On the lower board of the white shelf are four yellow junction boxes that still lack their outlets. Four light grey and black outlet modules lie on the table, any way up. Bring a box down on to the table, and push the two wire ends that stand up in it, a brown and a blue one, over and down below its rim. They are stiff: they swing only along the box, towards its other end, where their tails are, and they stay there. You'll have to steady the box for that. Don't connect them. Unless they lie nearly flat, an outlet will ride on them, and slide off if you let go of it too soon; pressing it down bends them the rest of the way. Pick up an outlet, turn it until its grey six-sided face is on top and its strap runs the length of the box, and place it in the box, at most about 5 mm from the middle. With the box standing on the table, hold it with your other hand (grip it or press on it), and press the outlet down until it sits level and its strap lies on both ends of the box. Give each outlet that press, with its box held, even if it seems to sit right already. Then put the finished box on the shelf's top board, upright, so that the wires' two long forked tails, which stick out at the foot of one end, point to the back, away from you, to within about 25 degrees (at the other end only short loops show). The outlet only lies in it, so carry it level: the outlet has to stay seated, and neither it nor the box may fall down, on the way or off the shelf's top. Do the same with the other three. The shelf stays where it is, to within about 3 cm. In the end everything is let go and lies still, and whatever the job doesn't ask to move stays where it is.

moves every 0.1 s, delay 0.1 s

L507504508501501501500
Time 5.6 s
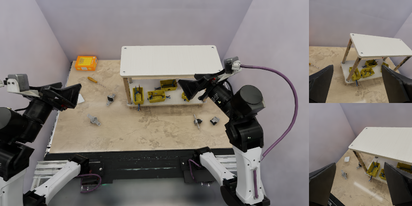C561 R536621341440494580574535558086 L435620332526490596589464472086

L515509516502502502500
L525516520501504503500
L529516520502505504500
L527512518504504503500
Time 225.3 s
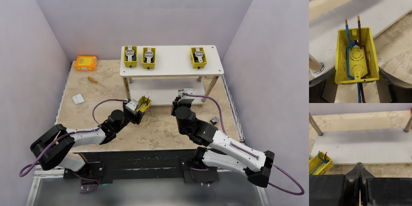C561 R532681354491521597599507508000 L489716360561521577578500438060

R489541492499505498500 L505484480507525496490
R492535493499504498500 L505485482506522496490
R490541492499504498500 L504487481507523495490
R492542492500504498500 L505488480508526495490
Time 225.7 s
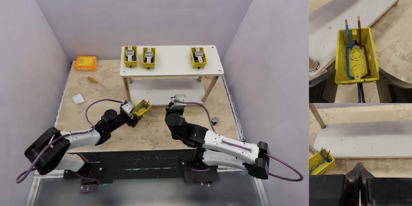C561 R526690351490522597599507508000 L487717356572522565567499426060

R495535493500504499500 L504489483507522495490
R493538492500504498500 L502492483508524496490
R492539492500505499500 L503494481509526495490
R496535493501504498500 L503494484508523496490
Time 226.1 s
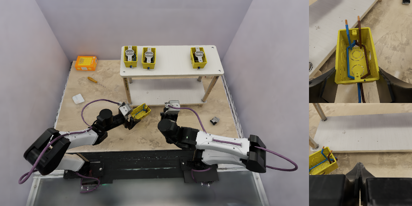C561 R521698349490522597599508508000 L486719352583520553554499416060

R495540491501504498500 L502501483507524497490
R495541491501504498500 L504502481508527496490
R497531493502504499500 L504499485508523496490
R497538493501503497500 L502506483506524497490
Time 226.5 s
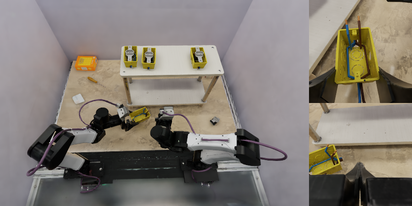C561 R515708346489523597599508509000 L484723349591519538538499408060

R498540493501504497500 L502508480505526497490
R501535494501504496500 L502506483505523497490
R502540494501503494500 L502511486504522498490
R505538496501503494500 L505509488505522497490
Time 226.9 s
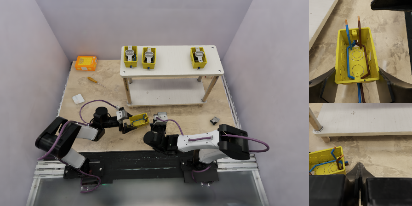C561 R510717344489523597599507510000 L483729345596519522523497403060

R508532497501503494500 L506504492505519497490
R509531500500501493500 L507505497506518497490
R512526503500501493500 L508504498507517496490
R513522503500501494500 L507503499506514496490
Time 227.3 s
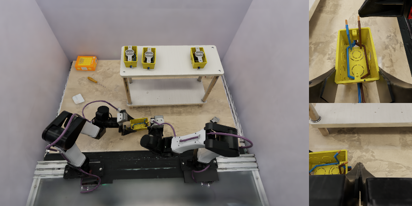C561 R507724343489524596599506510000 L484734343598519509509499400060

R515520504500501492500 L504507497503510497490
R516516503500501492500 L502504497502507497490
R517515504500502492500 L502504499502506497490
R518516503499502491500 L502504499502505497490
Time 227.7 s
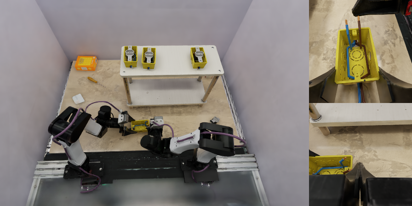C561 R506727344489523597599507510000 L485739342598520503504498400060

R519517503499502491500 L502502500502505497490
R519516502499502490500 L502501500502504496490
R519517502499502490500 L502500500502504496490
R519517502499501490500 L502502499501504497490
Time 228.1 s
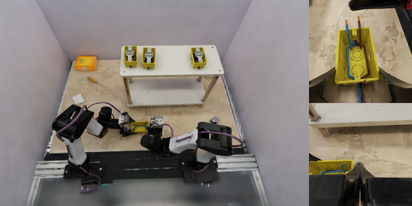C561 R506727345489523597599507509000 L484742342598520503503498400060

R519516502499502490500 L501502498500504498490
R519515501499501491500 L501501498499503498490
R518514501499501491500 L500501498499503498490
R518513500499501491500 L500500498498503499490
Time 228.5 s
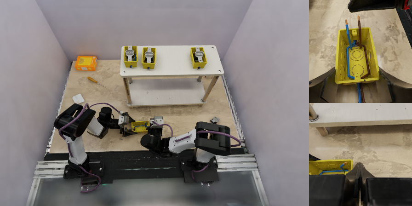C561 R506728345490522597599507509000 L485742342598519503503500400060

R519514500499501490500 L500500497498503499490
R516513500499501491500 L500500497498503499490
R511509500499501493500 L500500497498503499490
R506505500500501496500 L500500497498503499490
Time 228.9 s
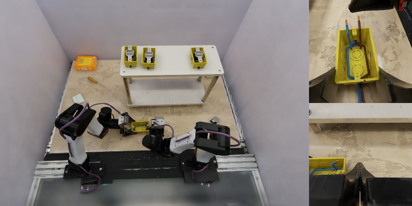C561 R510731346492523597600502508000 L485742342598518502502500400060

R503502500 L501500498
R502501499 L501500498
R502500500 L501500498
R502499500
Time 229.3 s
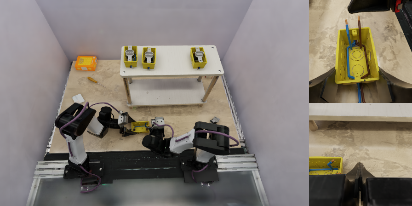C561 R510732346492524597600499508000 L485742342598518500500499400060

R502499501
hold
hold
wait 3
R495498500500501500500
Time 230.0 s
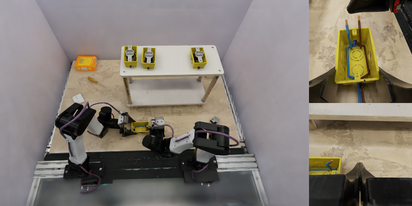C561 R511732346493524597600498508000 L485742342598518499500499400060

R489497499501502499500
R481497499
R473495500500500501500
R468493502500499503500
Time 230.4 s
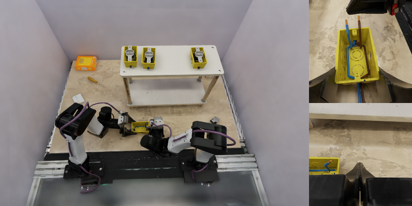C561 R510733346496524597600494506000 L485742342598518499500499400060

R468492503500498505500
R468494502500499504500
R470495501499499503500
R470498499498499503500
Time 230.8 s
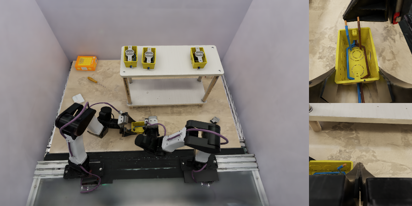C561 R504732347496524597600494505000 L485742342598518499500499400060

R470501496496498503500
R475508494490498503500
R478513491484497503500
R480515490477496506500
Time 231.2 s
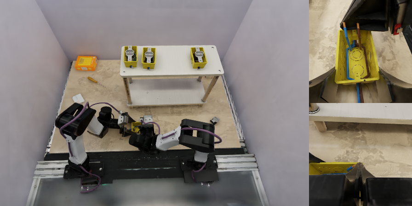C561 R499733348498526596600493504000 L485742342598518499500499400060

R482517490472495508500
R485516491469496510500
R487511491468496512500
R488511488467495513500
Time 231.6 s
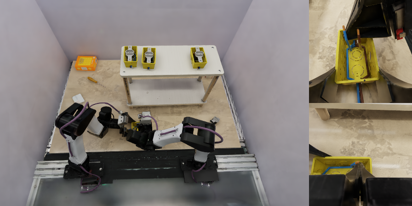C561 R496736347495544590600497507000 L485742342598518499500499400060

R488511486466494513500
R487512486466494513500
R487513484466493512500
R482512484470493513500
